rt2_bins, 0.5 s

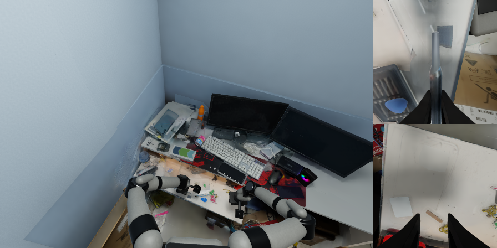R 326 -269 98, 0 -1 -100, 9 100 -1, 26. L 399 51 56, 0 0 -100, -97 22 0, 9. Camera -56 48 1259, 65 1 -76, 5 -100 3

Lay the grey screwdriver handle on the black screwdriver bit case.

0 128 128 128 128 128 128 178 163 173 128 128 129 142 245
